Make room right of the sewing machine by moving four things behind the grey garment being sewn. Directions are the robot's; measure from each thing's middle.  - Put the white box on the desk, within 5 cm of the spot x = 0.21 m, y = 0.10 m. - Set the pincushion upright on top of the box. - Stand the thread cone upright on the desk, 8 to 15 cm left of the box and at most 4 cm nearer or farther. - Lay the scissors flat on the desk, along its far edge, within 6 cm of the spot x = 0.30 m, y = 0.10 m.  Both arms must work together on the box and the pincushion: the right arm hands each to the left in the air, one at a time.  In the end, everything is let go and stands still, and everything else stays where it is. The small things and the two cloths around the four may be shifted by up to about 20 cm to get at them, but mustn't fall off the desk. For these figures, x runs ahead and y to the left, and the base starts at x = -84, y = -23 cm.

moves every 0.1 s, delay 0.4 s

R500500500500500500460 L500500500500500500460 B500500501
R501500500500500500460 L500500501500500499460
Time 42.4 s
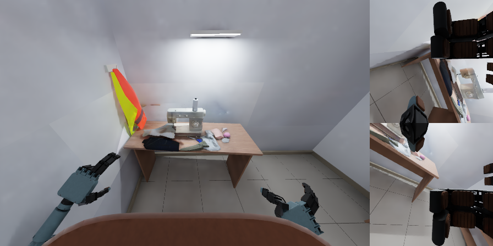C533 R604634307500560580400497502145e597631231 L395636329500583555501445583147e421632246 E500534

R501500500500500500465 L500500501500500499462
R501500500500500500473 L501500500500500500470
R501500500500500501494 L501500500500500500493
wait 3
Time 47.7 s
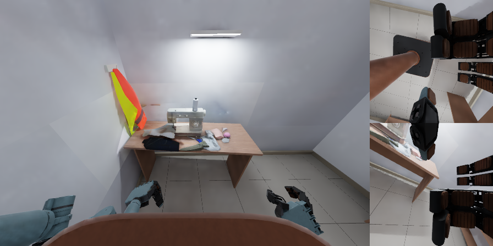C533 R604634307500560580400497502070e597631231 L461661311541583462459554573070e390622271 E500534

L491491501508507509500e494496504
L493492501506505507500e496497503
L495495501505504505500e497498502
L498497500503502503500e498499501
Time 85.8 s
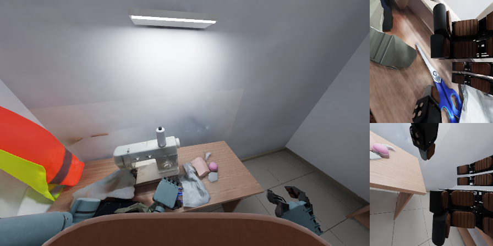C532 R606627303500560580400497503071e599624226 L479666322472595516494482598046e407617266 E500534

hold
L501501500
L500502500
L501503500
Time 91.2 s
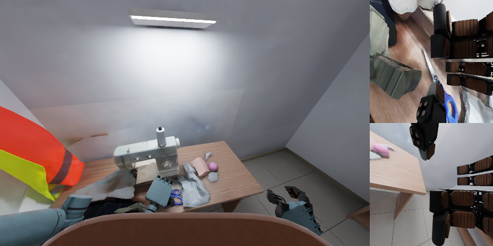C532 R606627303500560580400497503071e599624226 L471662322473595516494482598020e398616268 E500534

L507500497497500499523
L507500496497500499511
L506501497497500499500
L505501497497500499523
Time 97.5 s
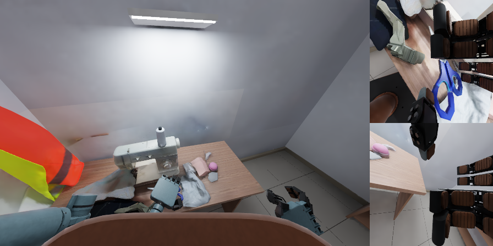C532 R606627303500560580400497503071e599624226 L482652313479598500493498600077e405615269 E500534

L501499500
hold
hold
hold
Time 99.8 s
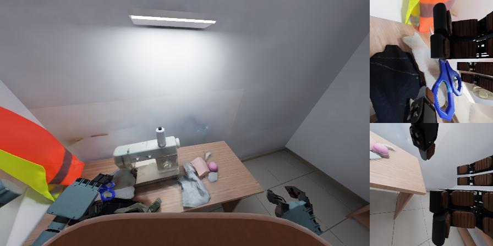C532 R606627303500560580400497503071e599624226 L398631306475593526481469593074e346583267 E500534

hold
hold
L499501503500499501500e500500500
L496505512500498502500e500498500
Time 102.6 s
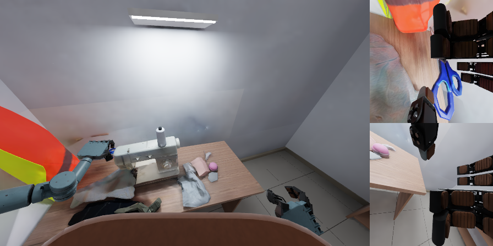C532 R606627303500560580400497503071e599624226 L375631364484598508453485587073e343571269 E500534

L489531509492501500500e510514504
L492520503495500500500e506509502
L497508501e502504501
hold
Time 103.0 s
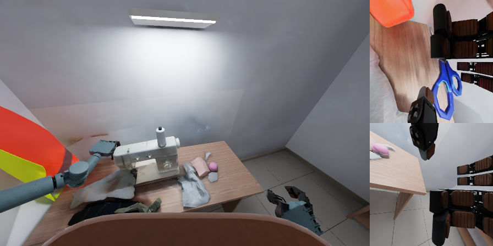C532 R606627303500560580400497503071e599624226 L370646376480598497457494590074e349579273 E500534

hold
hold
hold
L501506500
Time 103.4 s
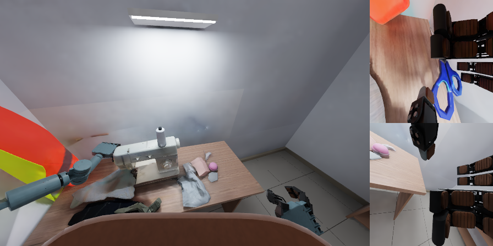C532 R606627303500560580400497503072e599624226 L367653378480598491458499591074e351583274 E500534

L502511500499499500500
L501509499
L502509499
L501513499
L501510499
L501510499499499500500
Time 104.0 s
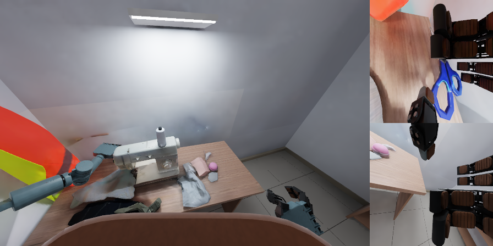C532 R606627303500560580400497503072e599624226 L368656378480597491457500591074e352584274 E500534

L502512499
L502509499
L501507500
L501508500
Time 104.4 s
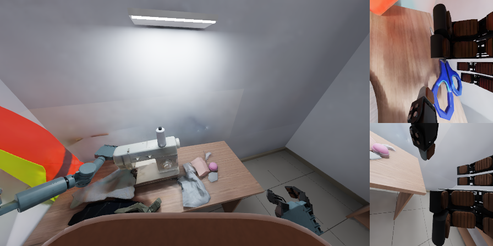C532 R606627303500560580400497503072e599624226 L368660378480597490457500590074e354587274 E500534

L500509500
L500508500
L500505500499499500505
L500504500499499500505
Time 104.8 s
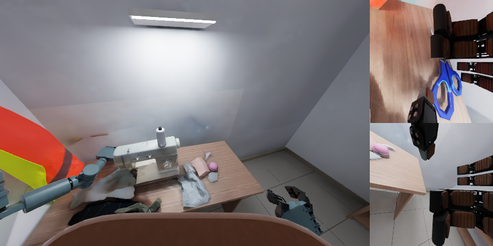C532 R606627303500560580400497503072e599624226 L369664378480597490456501590074e356589275 E500534

L501501500500500500516
L501500500500500500514
L500496500500500500518
L500492500500500500513
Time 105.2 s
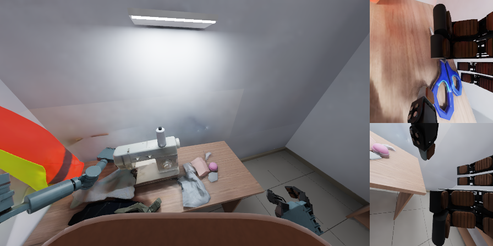C532 R606627303500560580400497503072e599624226 L369667377480597489456502590075e358591275 E500534

L499490500500500500507
L500488500
L500487500
L500486500
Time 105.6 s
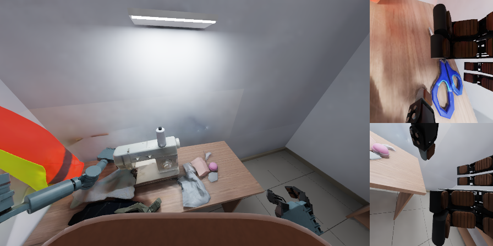C532 R606627303500560580400497503072e599624226 L369666377480597488456502590095e358591275 E500534

L499490501
L499490501
L500488500
L500488500
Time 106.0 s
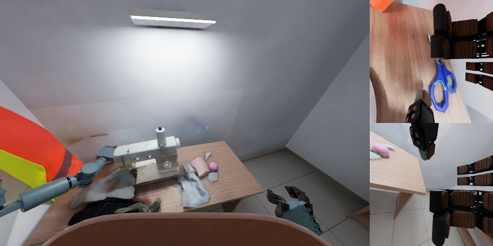C532 R606627303500560580400497503072e599624226 L369661377480597488456502590098e355587275 E500534

L500488500
L500487501
L500488501
L500494500
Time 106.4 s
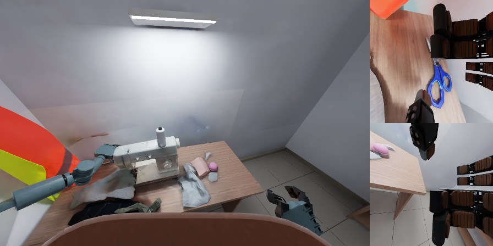C532 R606627303500560580400497503072e599624226 L369657377480597488456502590098e353584275 E500534

hold
hold
hold
R498499505500498499500e501500503
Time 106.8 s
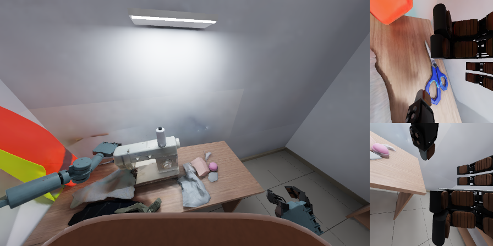C532 R606627303500560580400497503072e599624226 L369652377480597488456502590098e351581275 E500534

R492497519501492497500e507501508
R484494534501484494500e515500513
R476493545500477491500e523499518
R469494551500473489500e528497522
R463496550498471486500e531495525
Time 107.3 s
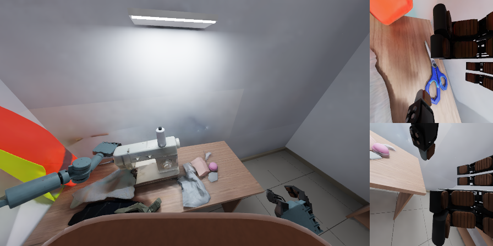C532 R606627305499560580400498500072e600624227 L369652377480597488456502590098e351581275 E500534

R459502545496470483500e533492525
R460509537495470482500e534489524
R465516529493473482500e532487522
R472521520492478482500e528487520
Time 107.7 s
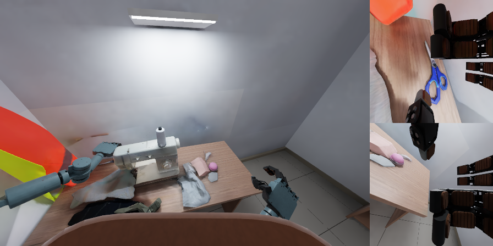C532 R594625324479563575407511465072e609623235 L369652377480597488456502590098e351581275 E500534

R480522513493482484500e523488516
R488519508494487488500e518490511
R495512504496493493500e510494506
R498504501499497497500e504497502
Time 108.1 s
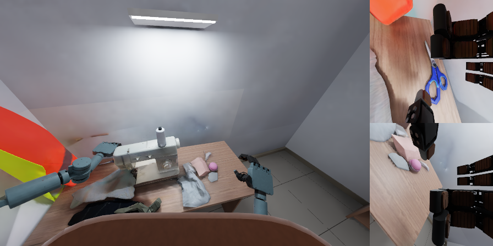C532 R577630339469576557435527429072e622619244 L369652377480597488456502590098e351581275 E500534

hold
hold
hold
hold
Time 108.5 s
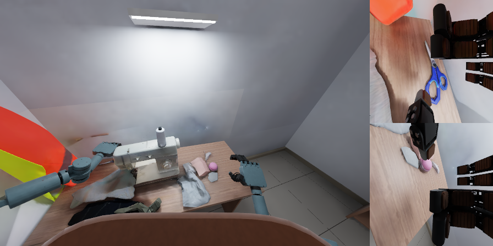C532 R573637342472584546452529417072e629616248 L369652377480597488456502590098e351581275 E500534

R496500502500499500500e499500502
R485501506499495500500e497500507
R470503511498490500500e494500514
R457504515498486500500e490499521
R448505517497483499500e487497527
R441506518496481498500e485494532
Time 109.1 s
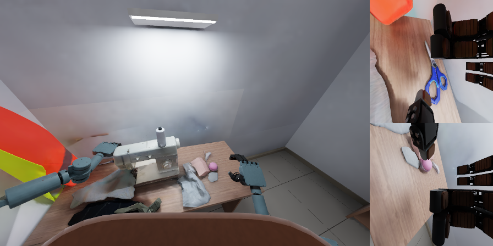C532 R571637343472585545454529416072e629615250 L369652377480597488456502590098e351581275 E500534

R438507517495479497500e482491536
R439509516494479495500e481488537
R444509516493480492500e480485538
R451509516492482491500e480481537
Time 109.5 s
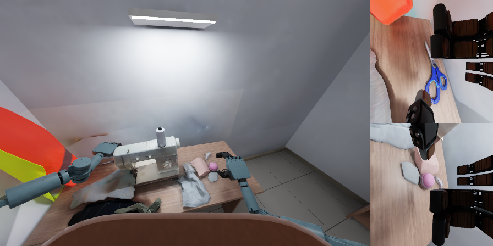C532 R552640349463587533474525407072e624614259 L369652377480597488456502590098e351581275 E500534

R460509516491484490500e480478536
R469508517492487488500e480476533
R479506518493490487500e481475530
R486504518493493488500e483476525
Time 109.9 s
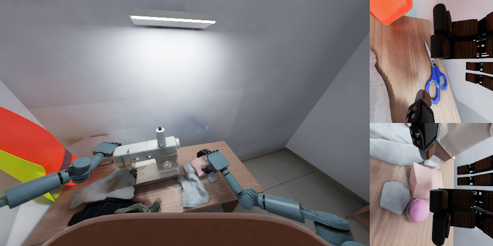C532 R527645356464592511506514401072e616609274 L369652377480597488456502590098e351581275 E500534

R492501517494496490500e485478521
R497499515495498491500e488481516
R500498512497499493500e491485511
R500498508499499496500e494491506
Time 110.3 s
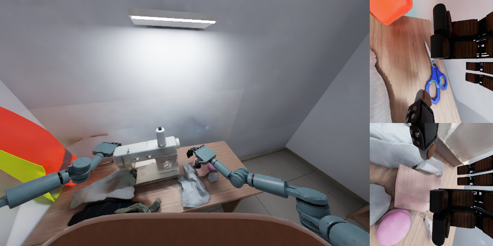C532 R515649362479598493524498403072e608599287 L369652377480597488456502590098e351581275 E500534

R500499503e497497502
hold
hold
hold
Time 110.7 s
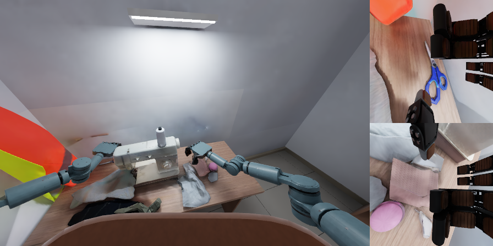C532 R513649367491599486527488404072e604592294 L369652377480597488456502590098e351581275 E500534

hold
R499506500500500500513
R498512500500500499513
R499510500500500498507
R499509499500500499516
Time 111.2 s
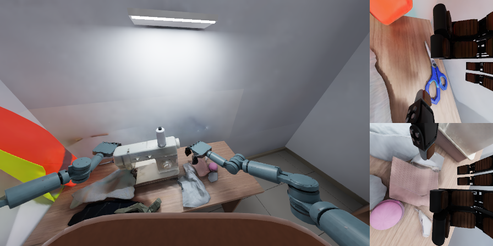C532 R513649368492599485527488405072e603592294 L369652377480597488456502590098e351581275 E500534

R498512499501499499515
R499510499501499498507
R500510498500500498513
R499512496500500499513
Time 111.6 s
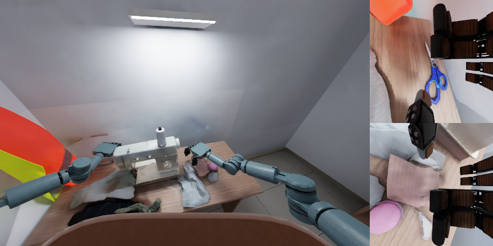C532 R513652368493599485527488404087e601592294 L369652377480597488456502590098e351581275 E500534

R499508497500500499507
R501504494500500500505
R503504490
R503504488
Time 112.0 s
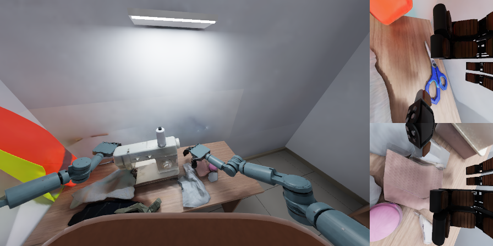C532 R513657368495599486527488405105e598593293 L369652377480597488456502590098e351581275 E500534

R503503488
R503504490
R503506491e506511491
R503507492e503510491
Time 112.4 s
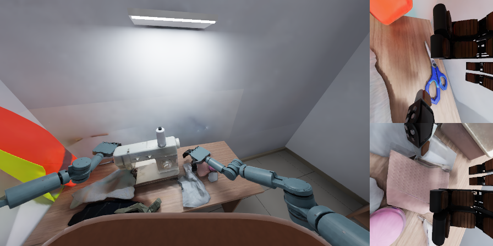C532 R513659364497599487528488405111e599595292 L369652377480597488456502590098e351581275 E500534

R502508493
R501508496
R500509498
R500507501500500499486
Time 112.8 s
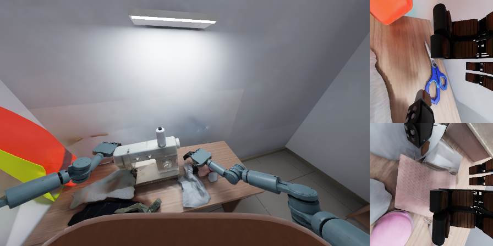C532 R514661360496599486527488405111e603599289 L369652377480597488456502590098e351581275 E500534

R499505502500500499486
R499502503500500500476
R499501503500500500482
R499500502500500500491
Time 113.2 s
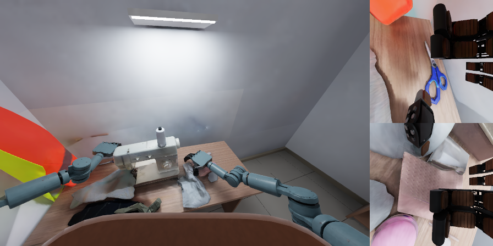C532 R515664359496599486527488405108e602600287 L369652377480597488456502590098e351581275 E500534

hold
R498499502
R496497502
R493495502
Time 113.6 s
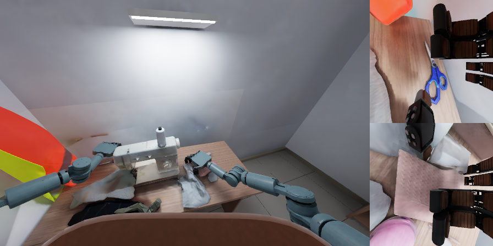C532 R515666360496599485527487405080e600600288 L369652377480597488456502590098e351581275 E500534

R492494503
R493491502
R496488501
R498486500
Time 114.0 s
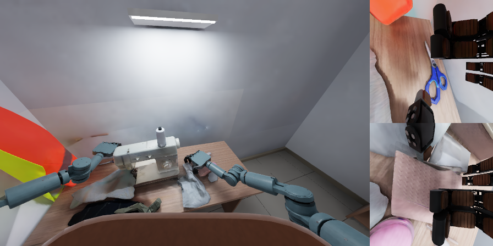C532 R513665360496599486527487405078e599600288 L369652377480597488456502590098e351581275 E500534

R499486500
R500492500
R500498500
hold
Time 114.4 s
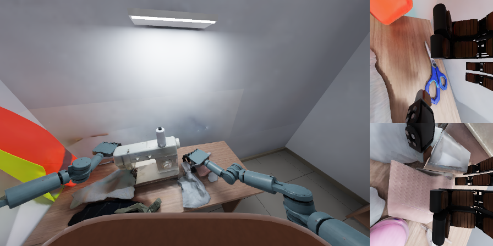C532 R511661361497599486527487405078e599599289 L369652377480597488456502590098e351581275 E500534

hold
hold
R500494499
R501488499
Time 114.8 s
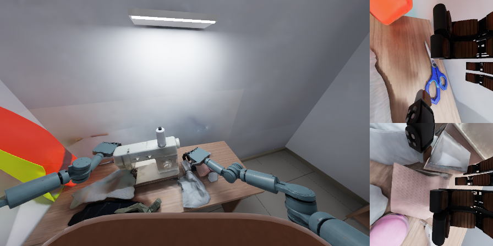C532 R511658361496599486527487405078e601599289 L369652377480597488456502590098e351581275 E500534

R501490500
R501490499
R501488499
R500491499
R501490499
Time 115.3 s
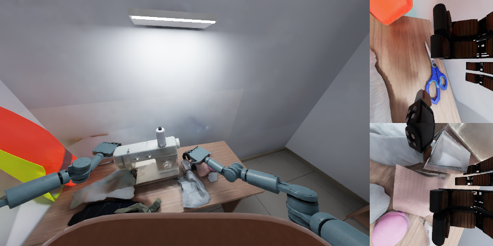C532 R511655361496599486527488405078e602599288 L369652377480597488456502590098e351581275 E500534

R501487499
R500491500
R500491499
R501488499
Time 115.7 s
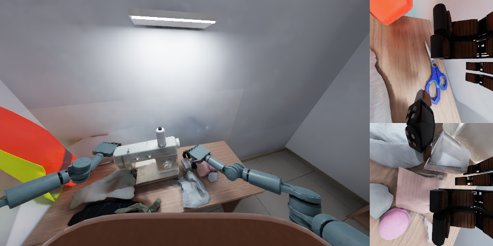C532 R511651361497599486527488405078e604600287 L369652377480597488456502590098e351581275 E500534

R500490499
R499496499
hold
hold
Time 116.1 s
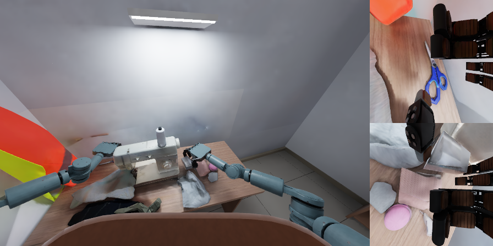C532 R512647361497599486527488405078e605602286 L369652377480597488456502590098e351581275 E500534

hold
hold
R500497500502500501500e502500500
R501487500505502503500e507501498
